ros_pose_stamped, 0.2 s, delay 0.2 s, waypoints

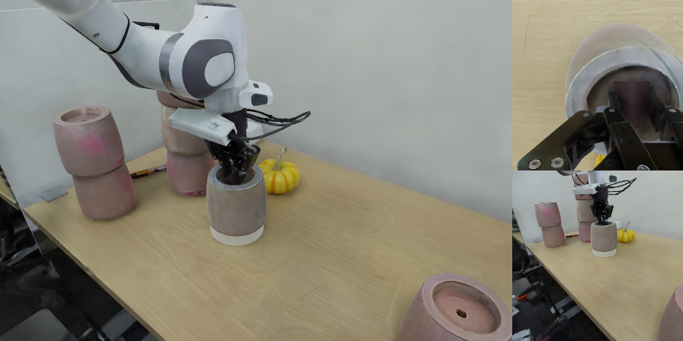R 551 41 160, 6 1 -100, 0 100 1, 31. Camera 76 -368 556, 69 50 -52, 59 -81 0
pose: {position: {x: 0.5507, y: 0.0411, z: 0.1600}, orientation: {x: 0.002, y: 0.999, z: 0.004, w: 0.031}}
gripper: {position: 0.0314}

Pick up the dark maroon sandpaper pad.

pose: {position: {x: 0.5547, y: 0.0408, z: 0.1588}, orientation: {x: 0.000, y: 0.999, z: 0.002, w: 0.037}}
gripper: {position: 0.0004}
